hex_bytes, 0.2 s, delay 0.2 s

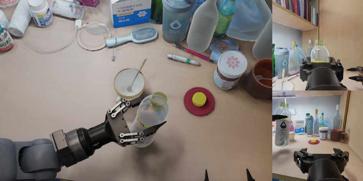R 232 879 167, -1 21 98, 100 0 1, 103. L 50 754 282, 91 -9 39, 40 1 -92, 67. Camera 941, 0 91 40, 100 0 0

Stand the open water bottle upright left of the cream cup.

8008008008008008000008227446E38CD84F81CBD0
